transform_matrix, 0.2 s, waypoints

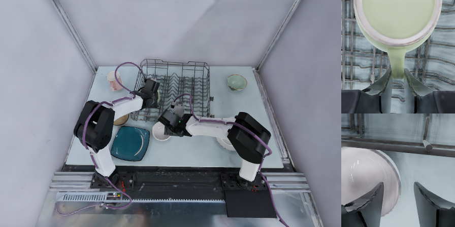R 250 25 49, 53 14 -83, 0 -98 -17, 42. L 406 137 69, 63 1 -78, 1 -100 0, 13. Camera -119 12 855, 51 2 -86, 1 -100 -2
right matrix: 0.846 -0.003 0.533 0.250 -0.095 -0.985 0.145 0.025 0.525 -0.173 -0.833 0.049; gripper: 0.042
left matrix: 0.777 0.015 0.629 0.406 0.014 -1.000 0.006 0.137 0.629 0.005 -0.777 0.069; gripper: 0.013

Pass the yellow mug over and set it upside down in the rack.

right matrix: 0.849 0.021 0.529 0.254 -0.083 -0.981 0.173 0.028 0.523 -0.191 -0.831 0.050
left matrix: 0.787 0.011 0.617 0.401 0.009 -1.000 0.005 0.140 0.617 0.002 -0.787 0.056; gripper: 0.000
